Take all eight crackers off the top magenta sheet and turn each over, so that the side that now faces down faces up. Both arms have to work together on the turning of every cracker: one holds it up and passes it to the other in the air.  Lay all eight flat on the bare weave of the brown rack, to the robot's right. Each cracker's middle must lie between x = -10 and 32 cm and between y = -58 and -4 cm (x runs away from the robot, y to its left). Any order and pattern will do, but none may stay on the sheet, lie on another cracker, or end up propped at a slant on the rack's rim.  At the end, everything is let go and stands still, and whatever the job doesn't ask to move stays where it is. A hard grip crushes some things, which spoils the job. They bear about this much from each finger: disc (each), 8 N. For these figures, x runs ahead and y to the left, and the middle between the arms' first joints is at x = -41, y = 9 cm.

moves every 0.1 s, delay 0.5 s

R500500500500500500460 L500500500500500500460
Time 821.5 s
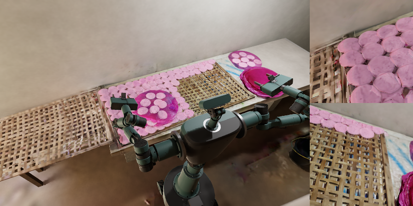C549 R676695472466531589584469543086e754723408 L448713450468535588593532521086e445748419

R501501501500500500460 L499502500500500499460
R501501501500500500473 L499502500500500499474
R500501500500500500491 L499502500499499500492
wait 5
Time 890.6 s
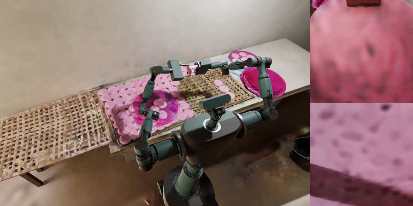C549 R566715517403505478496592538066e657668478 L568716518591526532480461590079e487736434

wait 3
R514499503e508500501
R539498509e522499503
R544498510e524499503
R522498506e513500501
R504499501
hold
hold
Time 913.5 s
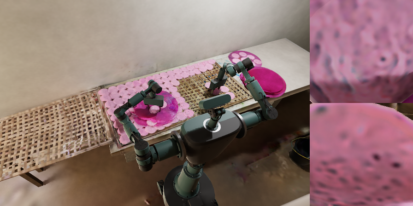C549 R638789532499600500586500551067e628677471 L504780475508600501597493477083e449732425

L500500500500500500495
L500500500500500500495
L500500500500500500495
L500500500500500500495
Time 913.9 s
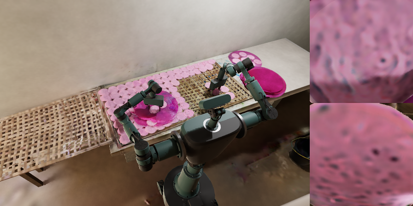C549 R638789532499600500586500551079e628677471 L504780475508600502597493477076e449732425

L500500500500500500495
hold
hold
hold
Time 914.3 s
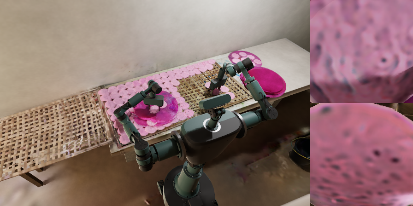C549 R638789532499600500586501551079e628677471 L504780475508600502597493478069e449732425

hold
hold
hold
hold
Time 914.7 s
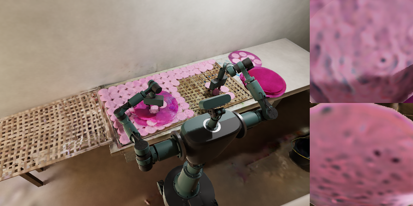C549 R638789532499600500586501551079e628677471 L504780475508600502597493478066e449732425

hold
R500494500 L500495500
R500488500 L500490500
R500486501 L500489500e508509503
R499486501 L500488500e511515504
R500486500 L501489501
R500486500 L501489500
R500487500 L500488500e510507504
R500490500 L500491500e513514504
R500495500 L501497500
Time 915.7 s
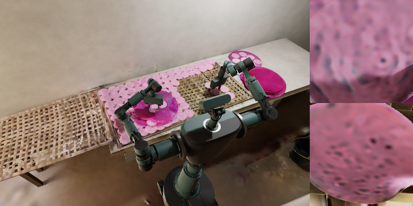C549 R638785532499600500586501551079e629676470 L503777475507600501597493478066e450733426

hold
hold
hold
L507499502500498497500e502500501
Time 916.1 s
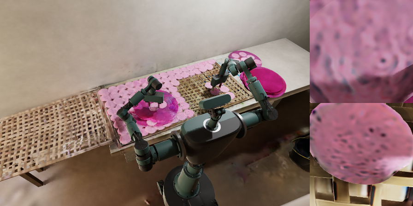C549 R638779532499600500586501551079e629673468 L503772475507600502597493478066e453735427

L526495508499492488500e507502503
L551488517497485477500e514503505
L571477524493479468500e521504507
L583462530488473460500e526505508
L587446535482470454500e529506507
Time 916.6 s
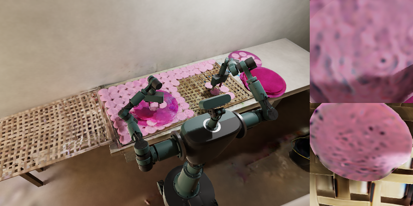C549 R638778532499600500586501551079e629673467 L504771475508600502597492479066e456736428

L580434539475470451500e531505507
L567428543470472451500e532504506
L551429545467476454500e532504504
L534437545466480458500e530503503
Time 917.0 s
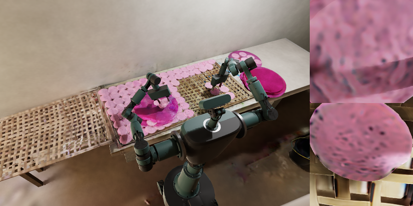C549 R638778532499600500586501551079e629673467 L528763484546589501589454507066e462738430

L521449540469485464500e525503502
L511465531476490472500e519503501
L504482519485494484500e511503500
L502495507494498495500e504501500
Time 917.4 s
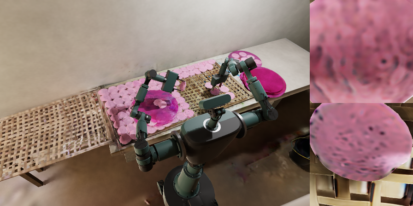C549 R638778532499600500586501551079e629673467 L562731504595530510516428568066e476740433

hold
hold
hold
hold
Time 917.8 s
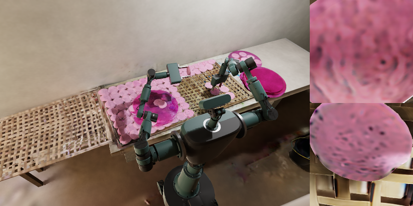C549 R638778532499600500586501551079e629673467 L568715518597495522478460589066e484741433

R490501497498500504500e503499502
R463502488494501516500e512497507
R429495479489501531500e524494514
R406474476485500544500e535494519
R399442481485499552500e543494521
R410408491488501557500e549494519
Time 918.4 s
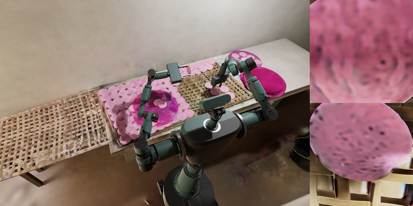C549 R637778532498600499586502552079e630673468 L568716518597495522477461589066e485742433

R434384502492502557500e550495515
R464381510496502551500e545497512
R488399512499502540500e535499508
R500437509500501524500e522500504
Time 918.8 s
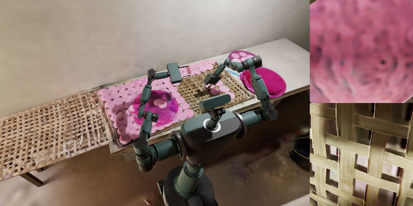C549 R604769523449584483571553546079e641671473 L568716518597495522477461589066e485741433

R502477504500501508500e508500502
R501496501
hold
hold
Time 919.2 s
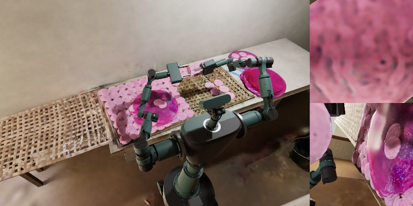C549 R580723524405521478511592538079e659669479 L568715518597495522477461589066e485741433

hold
R484503492501500501500e491498498
R456511475e475494491
R452514470500501499500e473493489
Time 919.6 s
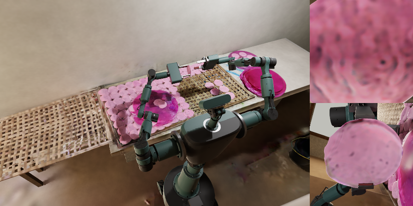C549 R581711526403507479498592538079e664669480 L568715518597495522477461589066e485741433

R476508483e486496493
R496502496
hold
hold
hold
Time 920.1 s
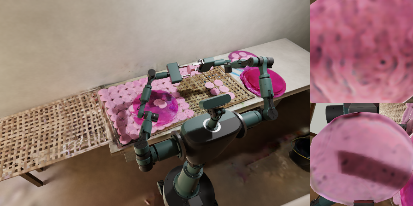C549 R567715518402507479498592539079e659668478 L568715518597495522477461589066e485741433

R500500500500500500495
R500500500500500500495
R500500500500500500495
R500500500500500500495
R500499500500500500495
R500500500500500500495
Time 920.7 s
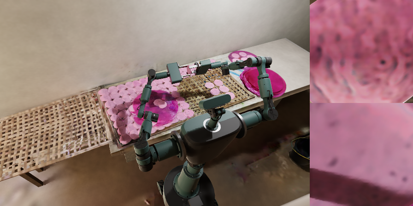C549 R566716517402507479499592539078e656667477 L568715518597495522477461589066e485741433

R500500500500500500495
R500500500500500500495
hold
hold
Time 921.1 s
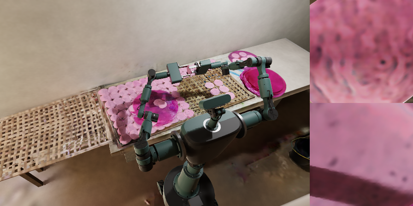C549 R566716517402507479499592539071e656667477 L568715518597495522477461589066e485741433

hold
hold
hold
hold
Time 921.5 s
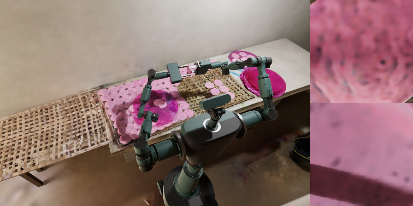C549 R566716517402507480499592539066e656667477 L568716518597495522477461589066e485741433

hold
hold
L500500500500500500517
L500500500500500500517
L500500500500500500506
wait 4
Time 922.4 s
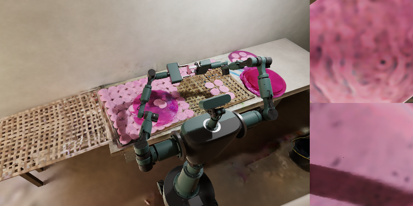C549 R566716517402507480499592539065e656667477 L568716518597495522477461589082e485741433

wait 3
R514499503e508500502
R540497509e523499503
R544496510e525498502
R522497505e513499501
R504500501
hold
hold
